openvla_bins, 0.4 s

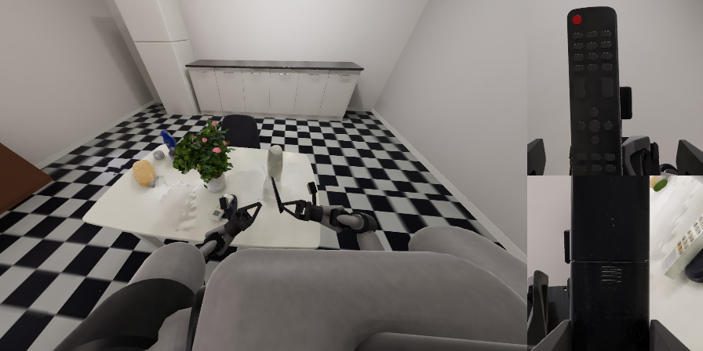R 73 113 548, -96 -19 18, 13 23 96, 36. L -19 110 539, 76 -63 15, 0 -23 -97, 64. Base. Camera 637, 0 -70 -71

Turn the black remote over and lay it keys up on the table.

129 129 118 129 114 139 83 131 129 127 126 133 126 184 128 128 128
